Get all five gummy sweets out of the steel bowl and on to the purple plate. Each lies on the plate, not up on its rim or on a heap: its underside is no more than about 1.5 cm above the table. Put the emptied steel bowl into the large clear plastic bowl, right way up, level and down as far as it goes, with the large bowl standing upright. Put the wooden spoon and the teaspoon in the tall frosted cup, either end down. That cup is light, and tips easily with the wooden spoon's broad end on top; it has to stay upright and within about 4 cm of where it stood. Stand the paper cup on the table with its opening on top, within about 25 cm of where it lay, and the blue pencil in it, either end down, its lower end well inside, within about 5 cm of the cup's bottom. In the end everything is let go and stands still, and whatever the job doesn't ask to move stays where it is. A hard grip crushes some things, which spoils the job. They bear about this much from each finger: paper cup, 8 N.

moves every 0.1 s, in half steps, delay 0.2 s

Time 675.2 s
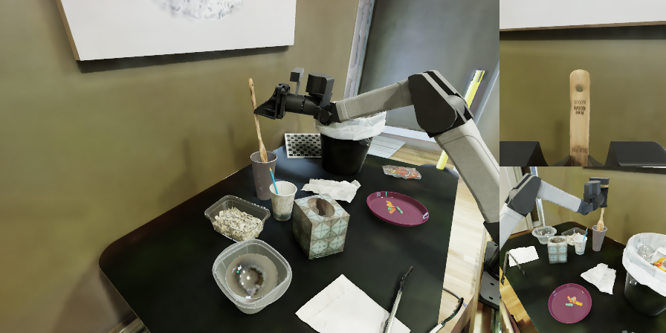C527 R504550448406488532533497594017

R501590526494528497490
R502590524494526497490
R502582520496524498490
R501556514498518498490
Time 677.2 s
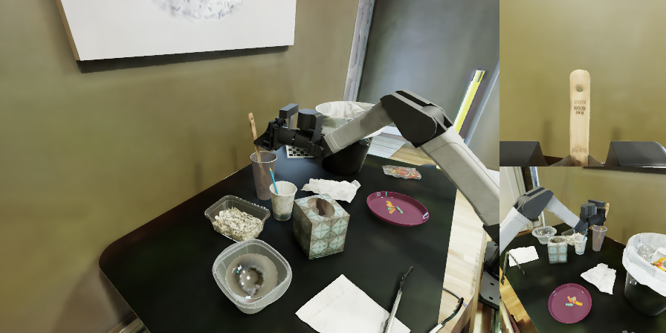C527 R504577453415495552552500585017

R500518500
R498518498
R500514498
hold
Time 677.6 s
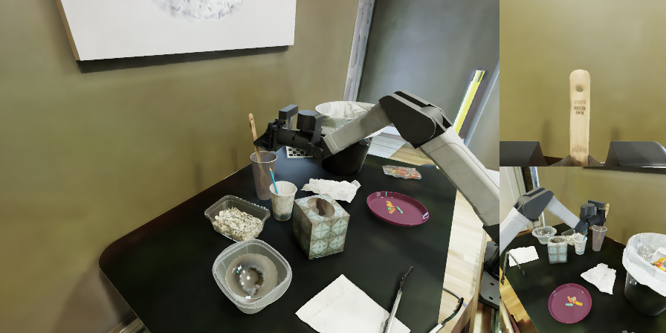C527 R504578452415495553553501585017

R502496502
R502492502
R500494502
R500494500
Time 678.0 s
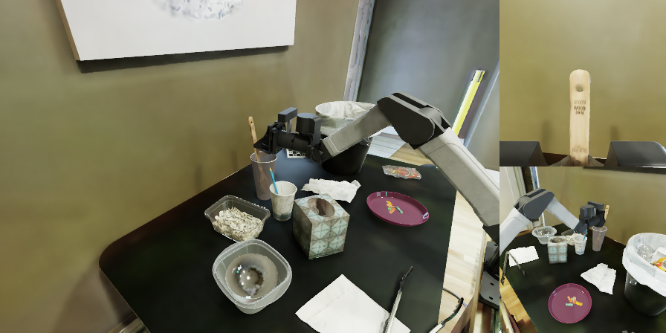C527 R504580452416496554554501584017

R500496500
R500496500
R500496500
R500496502
R500496500
R500496500500500500519
R500496500500500500519
R500496500500500500518
R500496500
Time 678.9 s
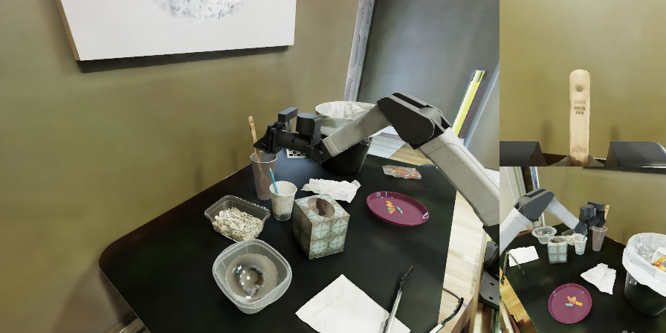C527 R504580452416496554554501584036

R500496500
R500496500
R500496500
R500496502
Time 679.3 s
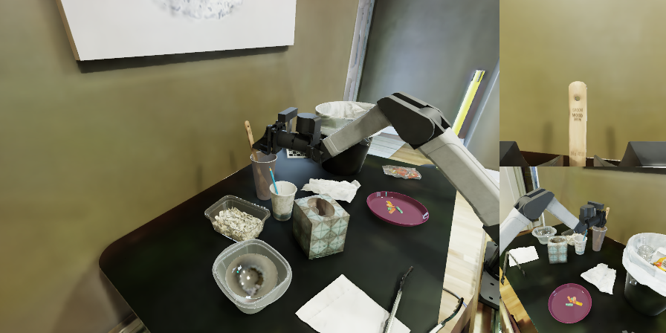C527 R504580452416496554554501584035

R500496500
hold
R509488495
R515480491
R526472483
R534454477
R541426474506498505500
R543406470507498507500
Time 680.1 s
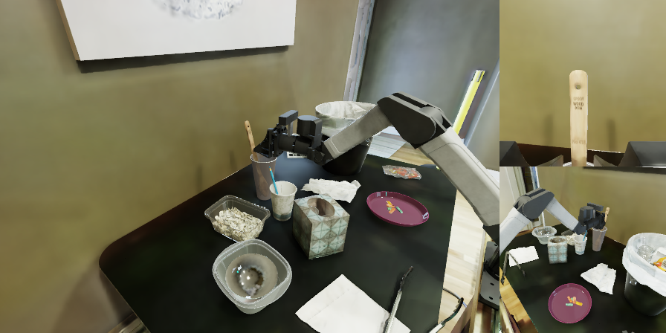C527 R506583450416500554554502584035

R550402467509498507500
R558408466507500507500
R551428473507500507500
R540446480506498505500
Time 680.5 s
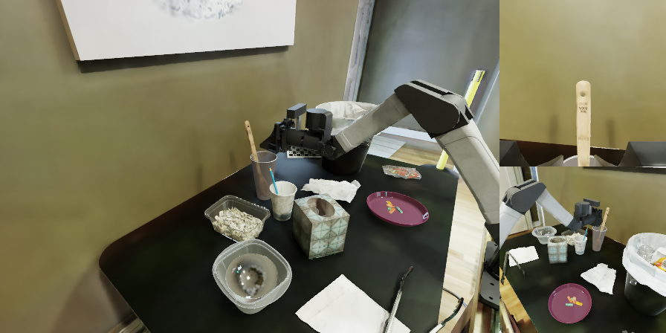C527 R512574444416499554554502584035

R528462485506498505500
R524472484
R522472484
R522466484504496504500
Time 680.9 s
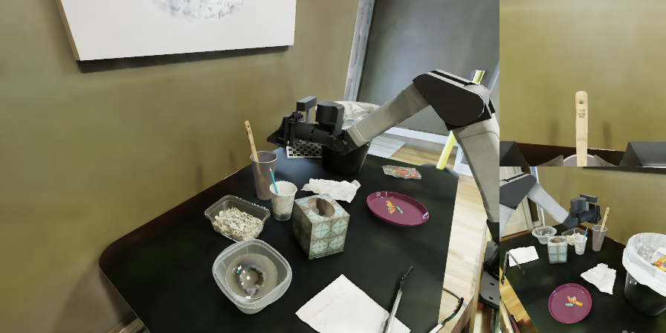C527 R517570442417498555555501583035

R522458484506496505500
R520456486506496505500
R515460489506496505500
R513466493506496505500
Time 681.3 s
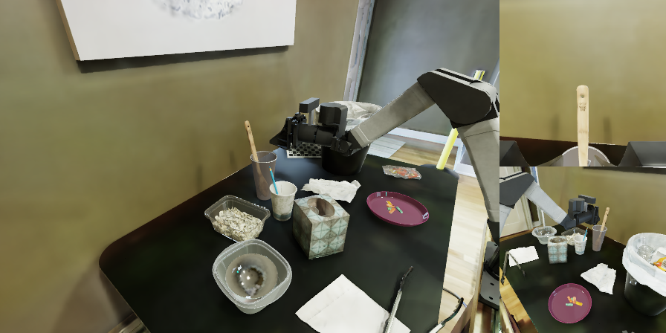C527 R519570440417499555555502583035

R511472495506496505500
R511476495504496504500
R508474497506496505500
R504476496504498504500
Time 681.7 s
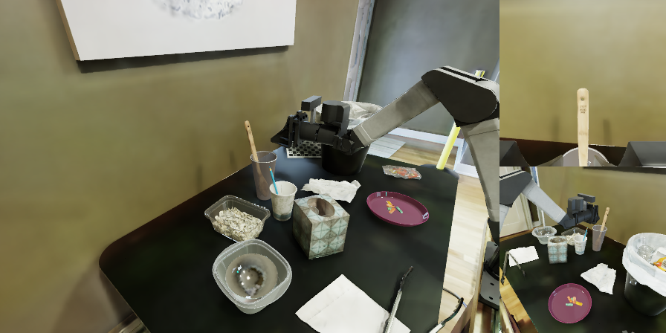C527 R520569440417499555555502584035

R498484496
R498496496
R496506498
R498510498
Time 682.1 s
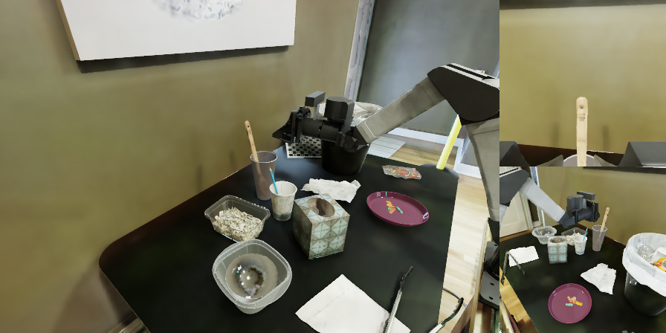C527 R520565439416495554554500584035

R498510498
R498510498
R498508498
R498506500
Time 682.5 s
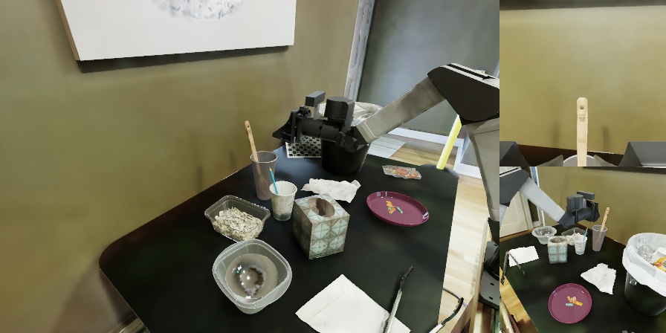C527 R520565439416495554554501584035

R498506500
R500506500
R500506500
R500506502
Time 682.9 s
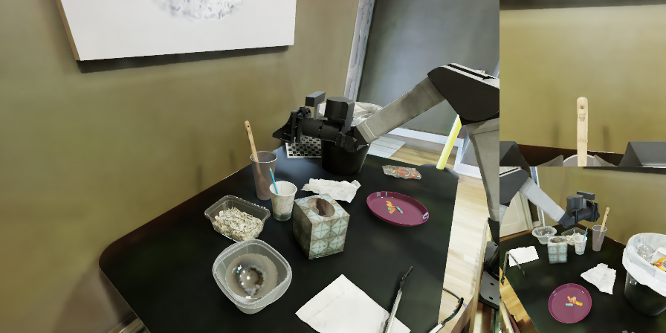C527 R520565439416495554554501584035

R500506502
R500506502
R500506502
R500506502
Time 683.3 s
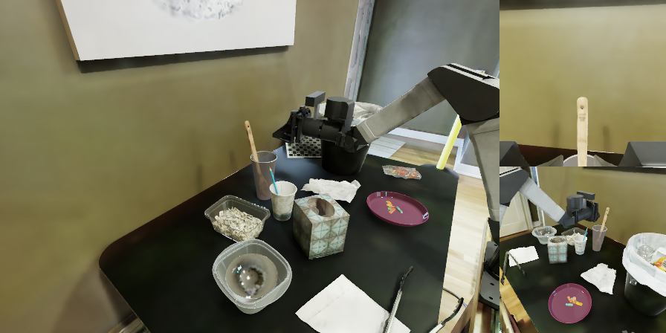C527 R520565439416495554554501584035

R500506502
R500506502
R500506502
R500506502
R500506502
done
